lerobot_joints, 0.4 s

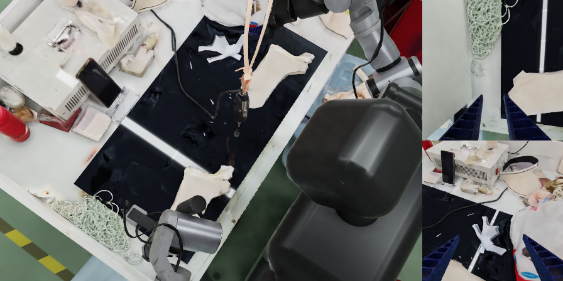R joints -7 -40 -33 -103 -70 75 -125, 447 -409 193, 76 32 -57, 40 -92 1, 103. L joints -35 56 -41 -137 38 109 22, 311 243 109, 33 21 -92, 3 -98 -22, 34. Camera 157 207 1226, 16 -23 -96, -83 -56 0
{"right_j1.pos": -7.3, "right_j2.pos": -39.6, "right_j3.pos": -32.9, "right_j4.pos": -103.4, "right_j5.pos": -70.2, "right_j6.pos": 74.6, "right_j7.pos": -125.2, "right_grip.pos": 100, "left_j1.pos": -35.1, "left_j2.pos": 56.4, "left_j3.pos": -40.6, "left_j4.pos": -136.5, "left_j5.pos": 38.5, "left_j6.pos": 108.7, "left_j7.pos": 22.4, "left_grip.pos": 33}

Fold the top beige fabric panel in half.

{"right_j1.pos": -7.3, "right_j2.pos": -39.6, "right_j3.pos": -32.9, "right_j4.pos": -103.4, "right_j5.pos": -70.2, "right_j6.pos": 74.6, "right_j7.pos": -125.2, "right_grip.pos": 100, "left_j1.pos": -38.1, "left_j2.pos": 54.4, "left_j3.pos": -50.9, "left_j4.pos": -134.2, "left_j5.pos": 37.0, "left_j6.pos": 108.4, "left_j7.pos": 15.2, "left_grip.pos": 32}
